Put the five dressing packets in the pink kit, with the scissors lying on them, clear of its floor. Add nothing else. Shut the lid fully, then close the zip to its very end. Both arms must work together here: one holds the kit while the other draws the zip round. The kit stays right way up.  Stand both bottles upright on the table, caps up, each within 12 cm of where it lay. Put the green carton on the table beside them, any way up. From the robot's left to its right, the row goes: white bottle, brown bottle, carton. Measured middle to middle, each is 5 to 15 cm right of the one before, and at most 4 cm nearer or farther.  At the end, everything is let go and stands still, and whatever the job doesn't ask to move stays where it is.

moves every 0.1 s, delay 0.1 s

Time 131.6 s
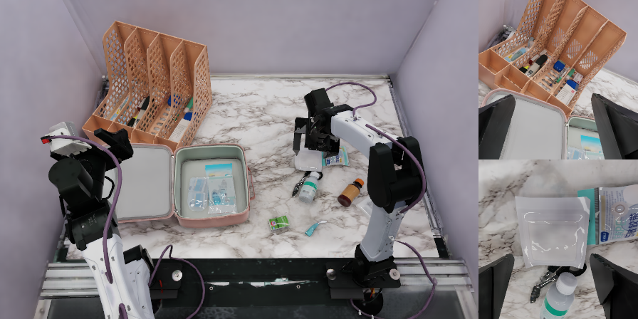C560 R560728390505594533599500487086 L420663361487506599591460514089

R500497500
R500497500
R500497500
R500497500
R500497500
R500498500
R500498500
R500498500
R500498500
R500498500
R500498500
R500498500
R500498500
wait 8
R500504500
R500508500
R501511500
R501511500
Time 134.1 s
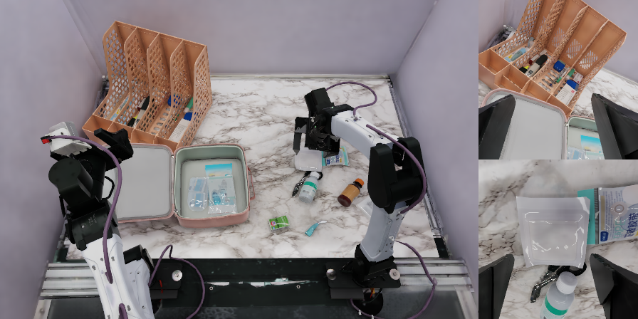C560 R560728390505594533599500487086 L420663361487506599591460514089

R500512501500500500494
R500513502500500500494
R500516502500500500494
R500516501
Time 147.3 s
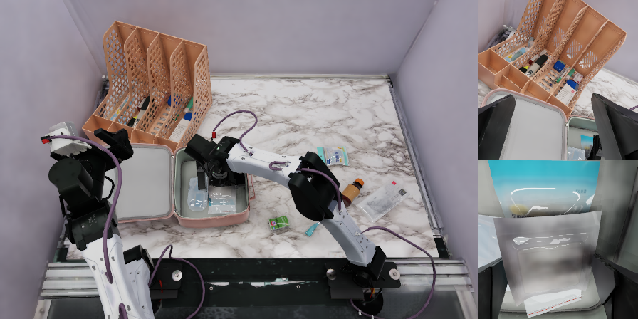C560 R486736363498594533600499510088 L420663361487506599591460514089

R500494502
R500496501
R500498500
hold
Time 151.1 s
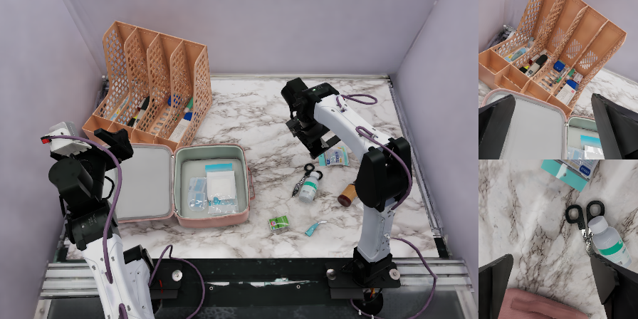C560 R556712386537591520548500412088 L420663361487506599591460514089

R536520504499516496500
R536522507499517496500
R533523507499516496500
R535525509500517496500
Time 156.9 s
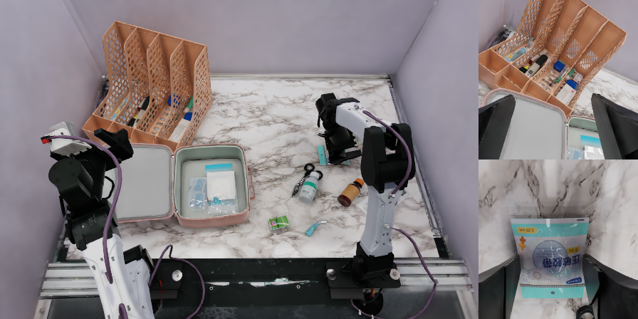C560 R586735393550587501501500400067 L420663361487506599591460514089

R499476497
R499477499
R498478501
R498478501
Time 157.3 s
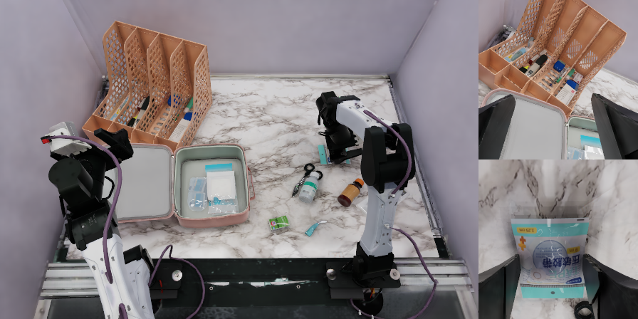C560 R586735392550586499501498400067 L420663361487506599591460514089

R498479502
R498483502
R498490501
R499498500
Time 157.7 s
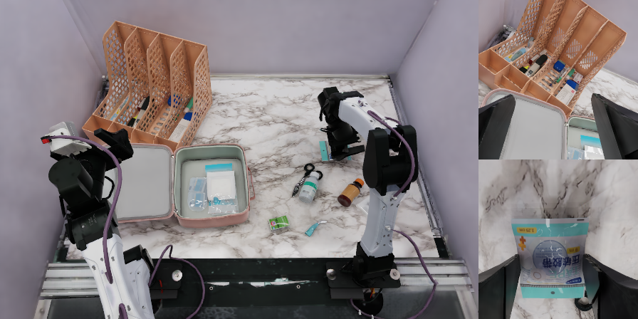C560 R586728393550587502501502400067 L420663361487506599591460514089

R499504498
R499505499
R499505499
R499505499
R499505499
R499505499
R499505499
R499505499
R499504499
R500504499
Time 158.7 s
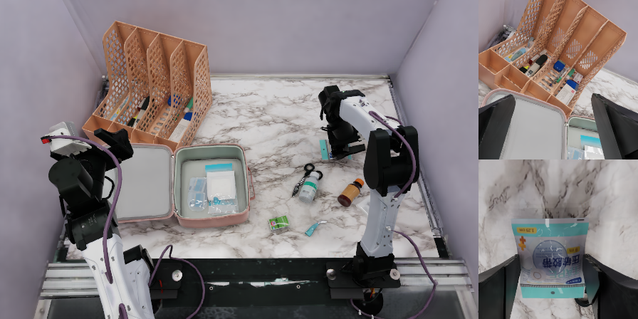C560 R586728393549587502501502400067 L420663361487506599591460514089

R500504500
R500504500
R500504500
R500504499
R500503499
R500502499
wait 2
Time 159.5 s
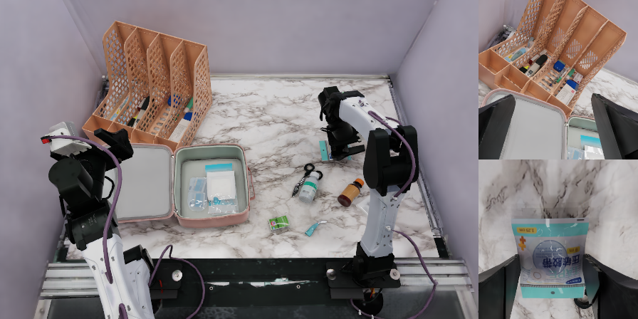C560 R586729392549587501501501400067 L420663361487506599591460514089

hold
R484483497502494502500
R468467494505488503500
R457461490505483503500
R450455487505480504500
R456457487504481503500
R461465484501482503500
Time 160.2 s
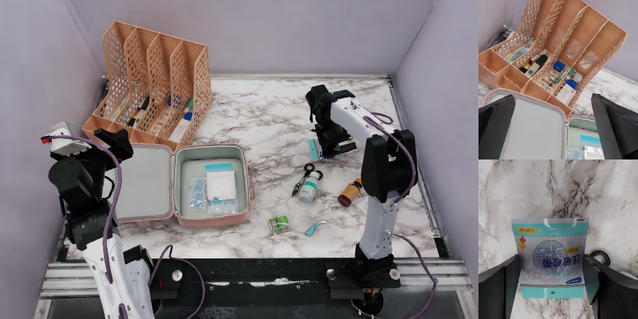C560 R572721390545588514518506402067 L420663361487506599591460514089

R462470483500482502500
R463471485500483502500
R459468485501481502500
R456467487502481503500
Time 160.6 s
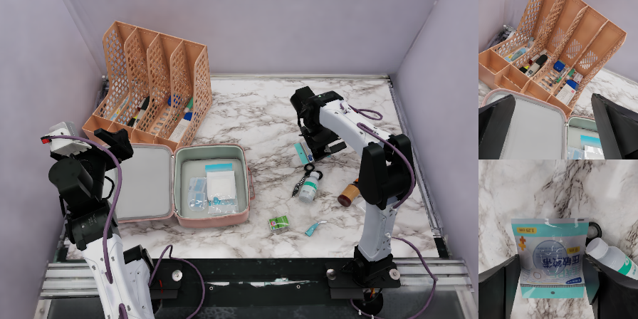C560 R561719386542589518533503406067 L420663361487506599591460514089

R459467489503482503500
R458468489504482504500
R457470488504481504500
R461472489504483504500
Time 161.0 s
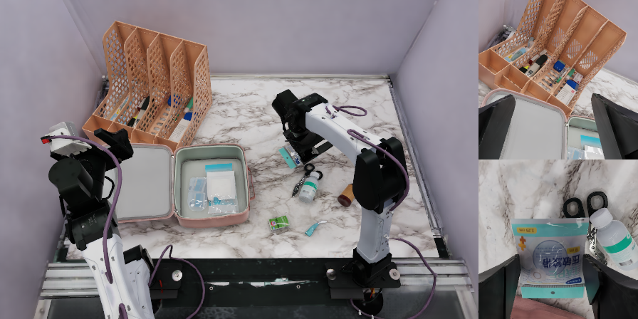C560 R548716382538589524549503413067 L420663361487506599591460514089

R458473490505482505500
R457475490505481505500
R460476492505483505500
R455476493506482506500
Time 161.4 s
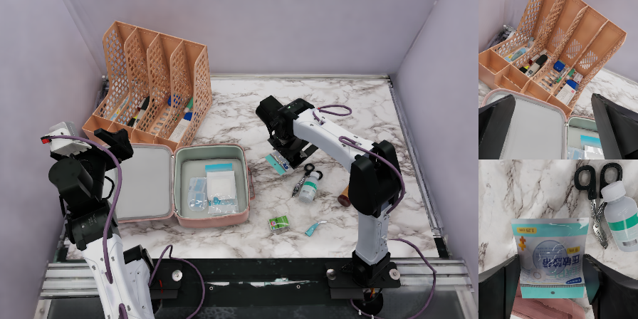C560 R537715377532590529563502423067 L420663361487506599591460514089

R452477494506481507500
R455480495506483506500
R452482495506482506500
R451485495506481506500
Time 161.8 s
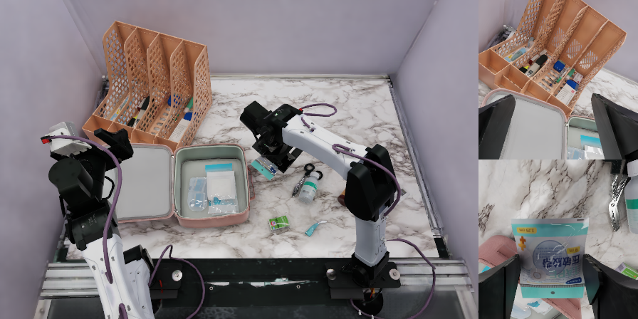C560 R525712374524590536575506434067 L420663361487506599591460514089

R455488496505483505500
R452491494504482505500
R450490494504481505500
R454489496504482505500
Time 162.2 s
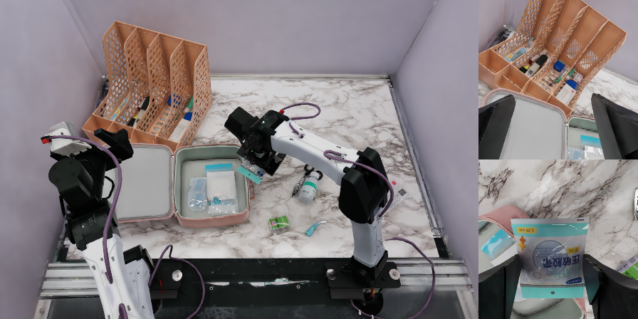C560 R513712371516590541585509447067 L420663361487506599591460514089

R451488494505481505500
R450488494505481506500
R452488494505482506500
R448488493505481506500
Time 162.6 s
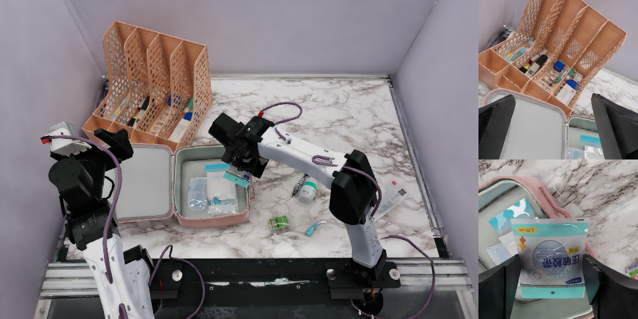C560 R501712367507589544592511463067 L420663361487506599591460514089

R447488492505480506500
R448487493505481506500
R447488491505480506500
R447488490505479506500
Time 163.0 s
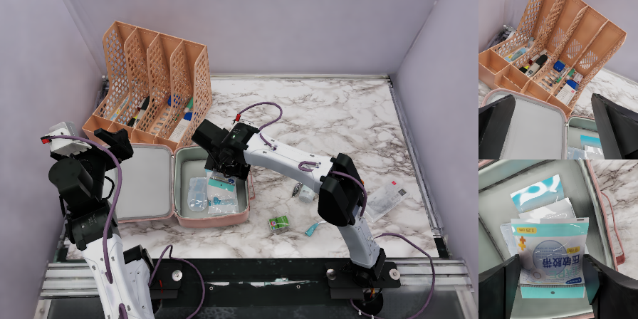C560 R488712364498589546597513479067 L420663361487506599591460514089

R452487492505481506500
R451491492505481506500
R449494491505481507500
R459493494505485507500
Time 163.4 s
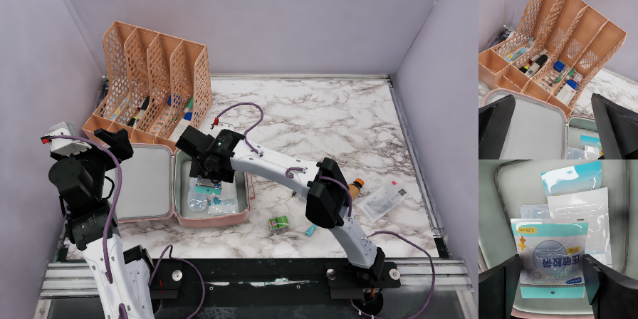C560 R476714361489588546599515496067 L420663361487506599591460514089

R466505495504487506500
R472512497504490506500
R477510500504493506500
R482518499503495505500
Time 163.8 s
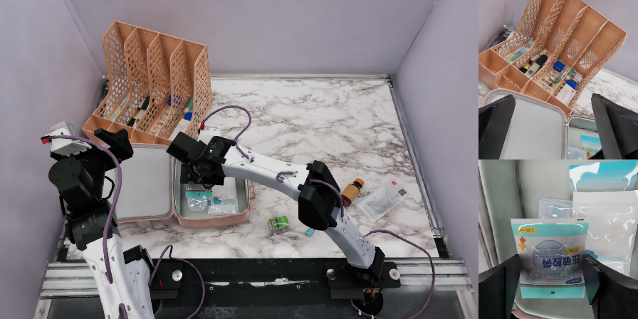C560 R470718360483587547598517505067 L420663361487506599591460514089

R484519499502496504500
R486517499502496505500
R485513500502497505500
R486509500503497505500
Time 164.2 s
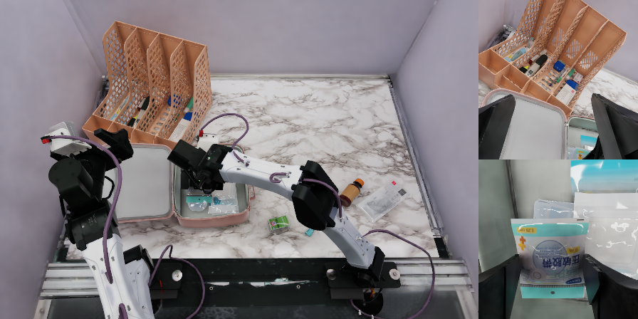C560 R470726359483587546599516506067 L420663361487506599591460514089

R486503501503497506500
R487502501503497505500
R488501500502497505500
R487500501502498505500
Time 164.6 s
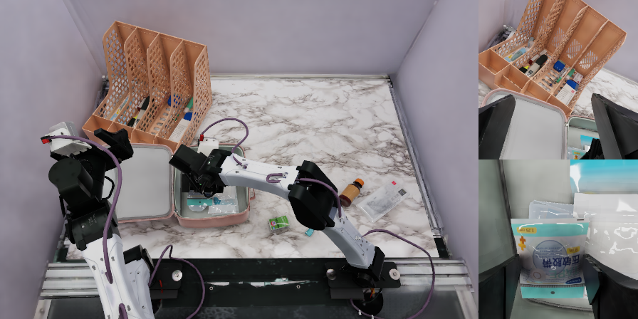C560 R470729360482587546598517506067 L420663361487506599591460514089

R488502500502498504500
R489504500502498504500
R490503499502498504500
R490500499502498503500
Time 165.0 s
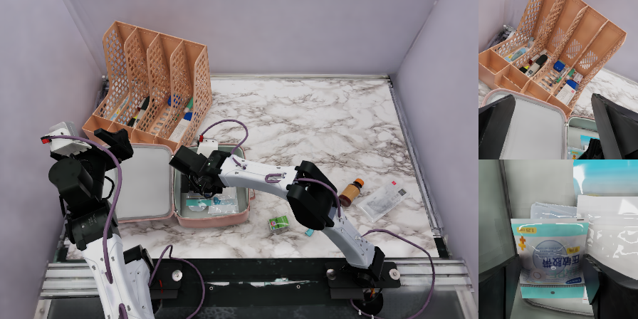C560 R469731360481586547598518506067 L420663361487506599591460514089

R491498499502498503514
R492497499501498503512
R492497499501498503510
R495498498
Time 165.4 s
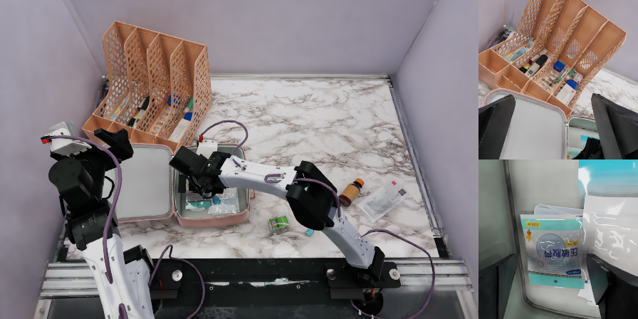C560 R468731360479586547598520507079 L420663361487506599591460514089

R495499498
R495499498
R496499498
R497499498
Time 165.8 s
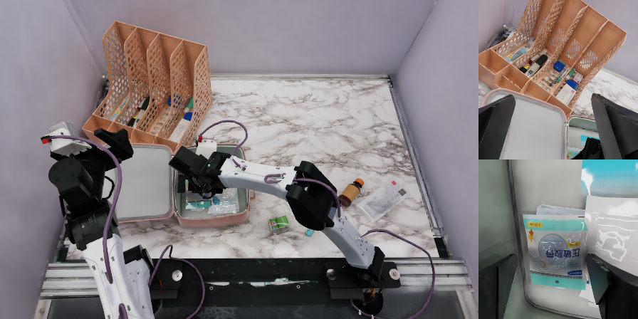C560 R467731360478585547598521508079 L420663361487506599591460514089

hold
hold
hold
hold
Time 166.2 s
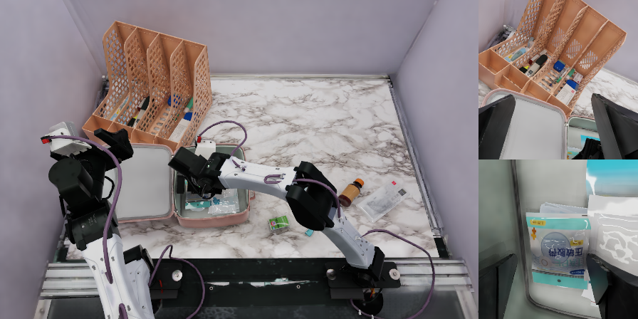C560 R466731360477585547597521508079 L420663361487506599591460514089

hold
R501476501501500500500
R500454501502500501500
R504432499502500503500
R507414499504500506500
R510429498503500505500
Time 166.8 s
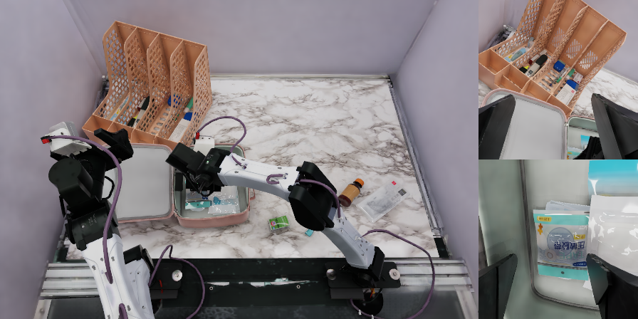C560 R466723359477585547597521509079 L420663361487506599591460514089

R522428493503499505500
R531428490503499505500
R542442485502498502500
R549454483501498500500
